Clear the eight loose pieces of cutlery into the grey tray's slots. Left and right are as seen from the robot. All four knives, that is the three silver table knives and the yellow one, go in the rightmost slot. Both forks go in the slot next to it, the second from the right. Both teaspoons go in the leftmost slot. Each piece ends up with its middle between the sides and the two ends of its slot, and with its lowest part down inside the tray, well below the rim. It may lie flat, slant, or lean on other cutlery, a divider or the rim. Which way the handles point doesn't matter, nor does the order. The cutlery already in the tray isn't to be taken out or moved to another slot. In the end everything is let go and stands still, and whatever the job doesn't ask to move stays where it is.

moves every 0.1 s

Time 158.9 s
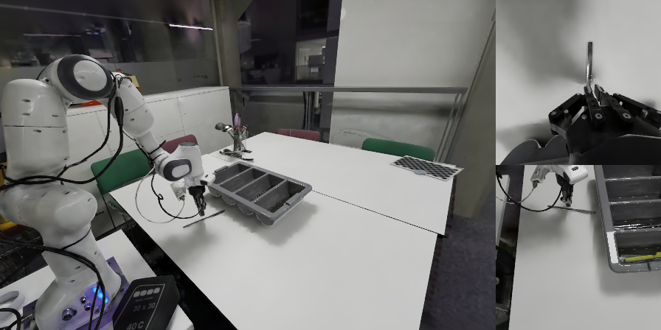C525 R435657450500600500448501585014e386503397

hold
hold
hold
hold
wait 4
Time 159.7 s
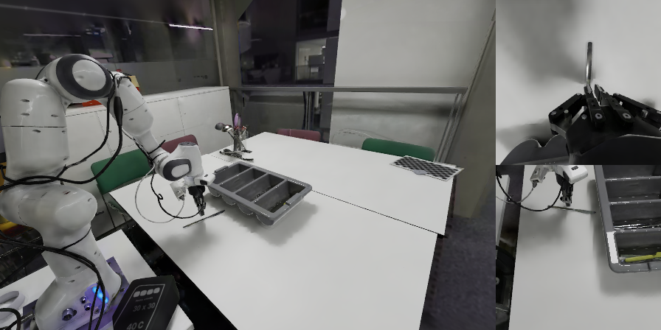C525 R435656450500600500448500585014e386502397

R501503498500500500521
R501505497500500500521
R501507497500500500517
R502509497500500500507
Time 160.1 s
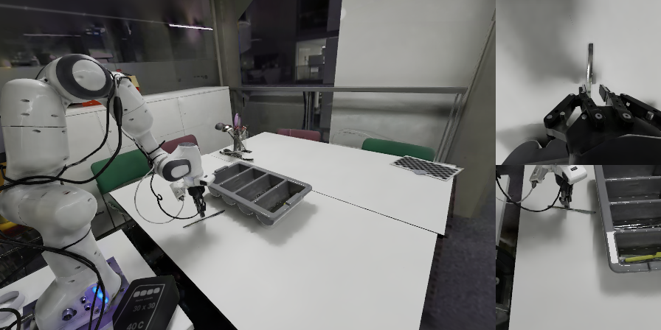C525 R435657450500600500448501586035e386502397

R502511498
R502514500
R502514501
R502516502
